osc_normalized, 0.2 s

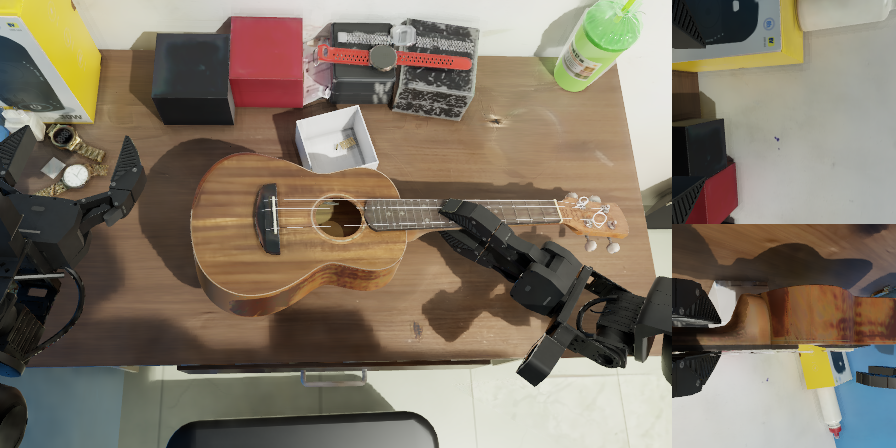R 403 -192 122, 63 77 -13, 26 -4 97, 26. L 484 259 225, 96 -11 -27, -11 -99 -1, 108. Camera 158 10 867, 30 -6 -95, -3 -100 6

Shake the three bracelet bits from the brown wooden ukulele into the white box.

[-0.073, -0.004, -0.090, -0.087, -0.256, 0.008, 1.00, 0.000, 0.000, 0.000, 0.000, 0.000, 0.000, -1.00]
